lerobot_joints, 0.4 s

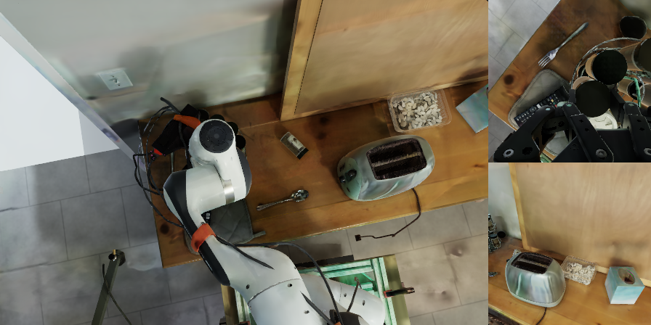R joints -24 -26 51 -129 31 119 149, 423 298 256, 14 18 -97, 70 -71 -3, 43. Camera 121 218 1448, 22 -3 -97, -13 -99 0
{"j1.pos": -24.0, "j2.pos": -26.2, "j3.pos": 50.9, "j4.pos": -128.7, "j5.pos": 30.7, "j6.pos": 119.2, "j7.pos": 148.7, "grip.pos": 50}

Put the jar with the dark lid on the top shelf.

{"j1.pos": -26.4, "j2.pos": -27.8, "j3.pos": 54.1, "j4.pos": -131.1, "j5.pos": 32.5, "j6.pos": 122.7, "j7.pos": 148.7, "grip.pos": 4}
